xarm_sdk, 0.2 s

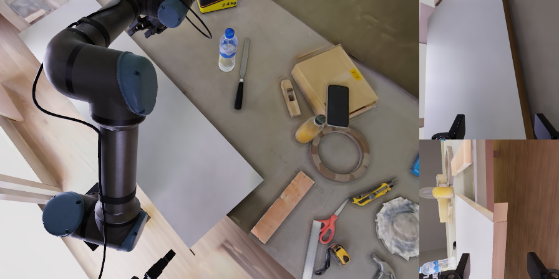R 84 22 38, 93 -3 -37, -37 1 -93, 63. L 575 661 93, -51 51 -69, 71 -19 -68, 74. Camera 244 -3 981, 22 19 -96, 67 -75 0
right.set_servo_cartesian([84.0, 21.7, 37.6, -112.0, -0.2, -91.7])
right.set_gripper_position(612)
left.set_servo_cartesian([575.2, 661.4, 92.8, -135.4, -15.5, 60.2])
left.set_gripper_position(721)

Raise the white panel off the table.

right.set_servo_cartesian([84.0, 22.0, 37.6, -112.1, -0.2, -91.8])
right.set_gripper_position(615)
left.set_servo_cartesian([576.0, 660.9, 94.0, -135.4, -15.6, 60.2])
left.set_gripper_position(724)
